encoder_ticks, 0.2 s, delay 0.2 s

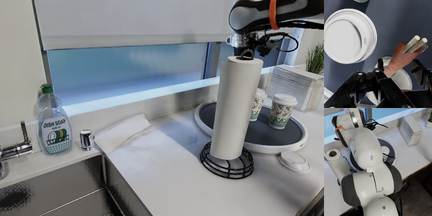R joints -7 42 10 -59 -15 97 -28, 737 -53 167, -7 -14 -99, -51 86 -9, 44. Camera 140 548 416, 84 -36 -41, -38 -92 5
1966,2520,2165,1378,1873,3154,1731,44

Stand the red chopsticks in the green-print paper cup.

1957,2510,2177,1387,1886,3172,1728,44
